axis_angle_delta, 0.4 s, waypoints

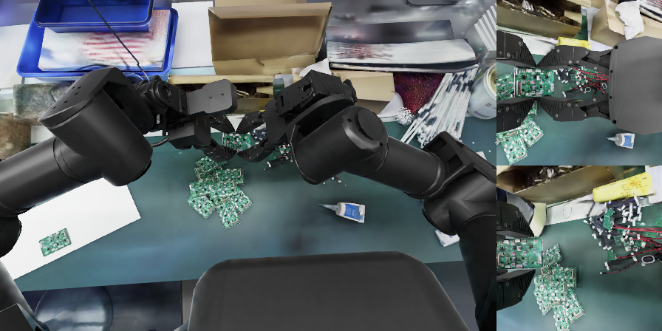R 366 25 136, 5 55 -83, -100 -2 -7, 46. L 364 58 154, 8 -42 -90, -100 -2 -8, 43. Camera 140 29 777, 26 -2 -97, -6 -100 0

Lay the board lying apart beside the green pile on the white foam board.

right position: 0.0 -0.9 0.3; rotation: -0.56 -0.54 0.63 1.9; gripper: 6.3
left position: 0.0 0.5 0.3; rotation: -0.99 -0.07 0.13 0.4; gripper: 3.0
